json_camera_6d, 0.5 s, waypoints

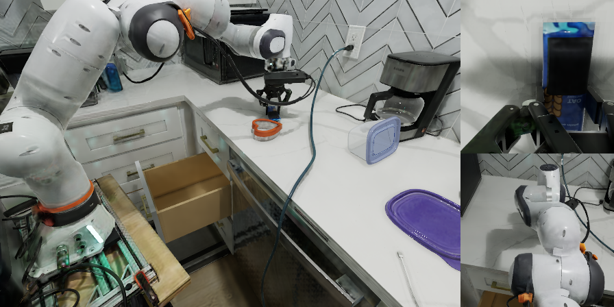R 175 -173 956, 2 82 57, -100 3 -1, 46. Camera 418, -2 -82 -57
{"arm": {"position": [0.175, -0.173, 0.956], "rotation": [0.026, 0.569, -0.822, -0.999, 0.032, -0.010], "gripper": 0.046}}

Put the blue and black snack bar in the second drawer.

{"arm": {"position": [0.172, -0.240, 0.909], "rotation": [0.025, 0.567, -0.823, -1.000, 0.029, -0.011], "gripper": 0.006}}
